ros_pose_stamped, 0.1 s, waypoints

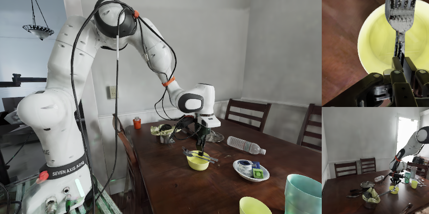R 495 -273 81, -1 3 -100, 97 23 -1, 10. Camera -48 -542 458, 69 69 -22, 70 -71 -4
pose: {position: {x: 0.4948, y: -0.2730, z: 0.0809}, orientation: {x: -0.619, y: -0.786, z: -0.008, w: 0.015}}
gripper: {position: 0.0099}

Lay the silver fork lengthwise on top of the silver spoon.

pose: {position: {x: 0.4927, y: -0.2734, z: 0.0707}, orientation: {x: -0.619, y: -0.785, z: -0.009, w: 0.009}}
gripper: {position: 0.0000}
